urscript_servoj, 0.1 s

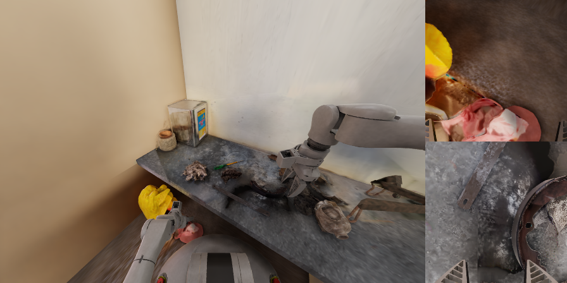R joints 63 -88 -118 -145 3 -60 78, 378 -303 150, 8 0 -100, 100 -5 8, 56. L joints 66 -1 0 -102 1 55 -1, 435 217 -237, 50 -2 -87, -1 -100 2, 119. Base. Camera 43 24 605, 84 0 -54, 0 -100 0
servoj([1.0998, -1.5342, -2.0512, -2.5312, 0.0462, -1.0396, 1.3666]) # right
rq_move(136) # right
servoj([1.1606, -0.0182, 0.0025, -1.7781, 0.0119, 0.9663, -0.0149]) # left
rq_move(3) # left
set_base([0.000, 0.000, 0.0000])

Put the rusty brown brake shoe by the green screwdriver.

rq_move(138) # right
set_base([0.009, 0.003, 0.0017])
